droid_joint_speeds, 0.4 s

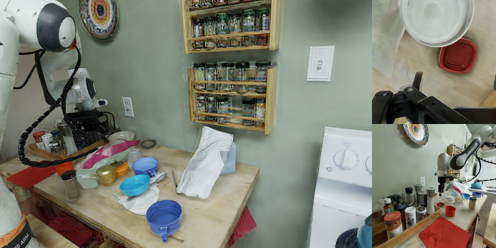R joints -22 25 55 -123 -32 134 23, 479 287 104, 1 -2 -100, -49 87 -2, 87. Camera -82 -608 527, 78 52 -35, 53 -84 -8

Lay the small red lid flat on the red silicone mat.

[0.01, 0.02, -0.02, 0.00, -0.02, 0.02, 0.01, 0.00]
